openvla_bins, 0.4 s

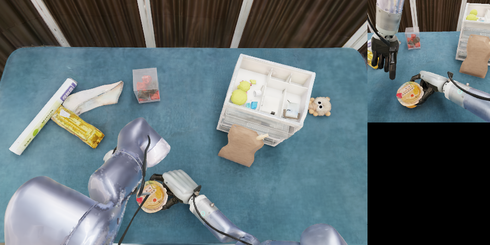R -89 230 798, -86 48 18, -41 -85 32, 57, tips -27 91 126, -39 137 139, -37 82 86, -50 86 73, -62 84 60. L -146 184 721, 25 90 37, -37 -26 89, 42, tips 4 94 120, 22 130 142, 25 85 86, 40 87 72, 54 84 62. Camera 857, 1 -36 -93

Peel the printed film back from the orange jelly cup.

128 128 128 128 128 128 28 128 128 128 128 128 128 128 128 128 128 128 128 128 128 128 144 129 150 129 128 128 115 128 128 128 128 128 128 128 128 128 128 128 128 128 128 128
